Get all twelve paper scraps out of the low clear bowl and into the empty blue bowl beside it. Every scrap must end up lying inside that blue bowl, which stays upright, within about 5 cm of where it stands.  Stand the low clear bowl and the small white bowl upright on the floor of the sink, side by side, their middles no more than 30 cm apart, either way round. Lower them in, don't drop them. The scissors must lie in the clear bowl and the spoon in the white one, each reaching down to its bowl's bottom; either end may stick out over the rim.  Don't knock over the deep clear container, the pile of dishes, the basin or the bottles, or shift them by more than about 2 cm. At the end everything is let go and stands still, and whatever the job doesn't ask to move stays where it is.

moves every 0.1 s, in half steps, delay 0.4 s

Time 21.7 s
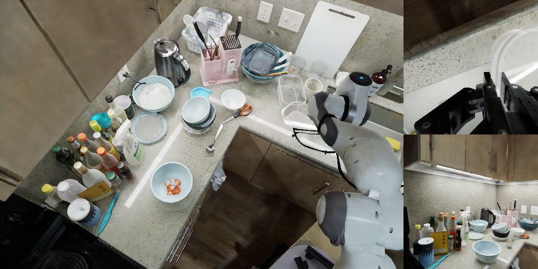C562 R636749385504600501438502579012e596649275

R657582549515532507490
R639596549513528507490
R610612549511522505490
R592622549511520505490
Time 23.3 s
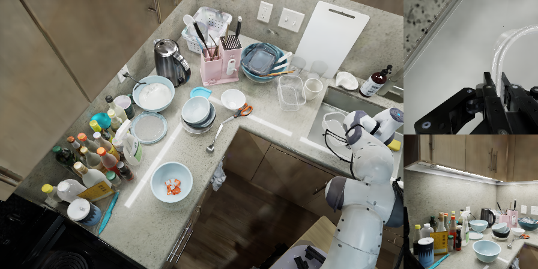C562 R692802395496599512478488597012e626697296

R513496513508506502490
R512496511506504501490
R511498506506504501490
R509500504
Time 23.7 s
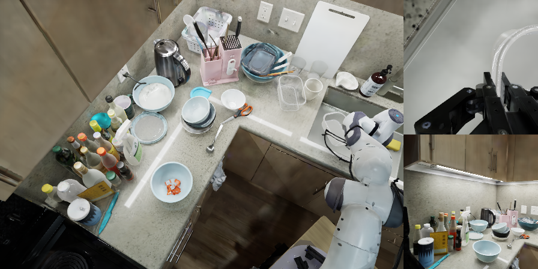C562 R692804396497599513478487597013e627700297

R503502503
hold
R498500502
hold
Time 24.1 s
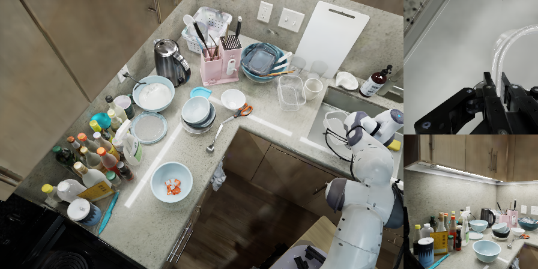C562 R694803397497599515480484597013e627700296

hold
hold
hold
hold
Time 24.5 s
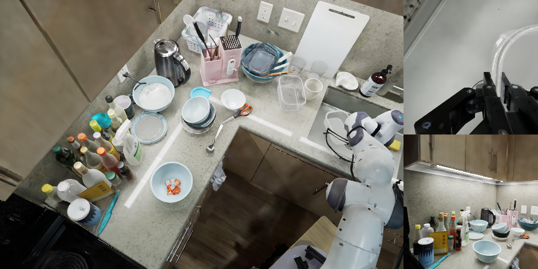C562 R694804398496599516481483597013e628701296

R496516499
R492530500
R485554503
R482568506
R486558507
R488554508
R490544510
R492538510
